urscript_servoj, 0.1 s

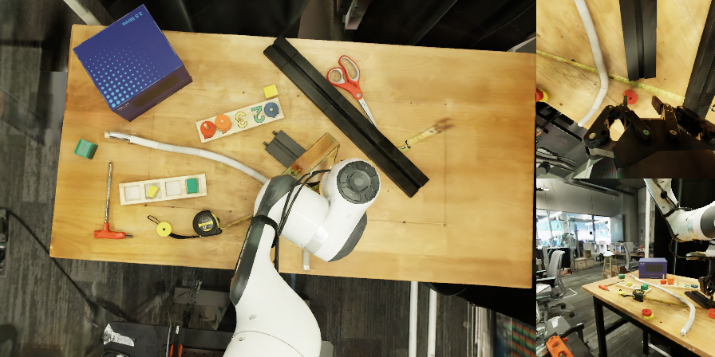R joints -2 29 -17 -110 9 137 107, 598 -194 49, 0 -1 -100, 76 -65 1, 53. Camera 547 -51 1023, 6 1 -100, 12 -99 0
servoj([-0.0347, 0.4982, -0.2887, -1.9126, 0.1646, 2.3845, 1.8633])
rq_move(92)

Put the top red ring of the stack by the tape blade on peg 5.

servoj([-0.0196, 0.4559, -0.3094, -1.9879, 0.1941, 2.4057, 1.9902])
rq_move(91)
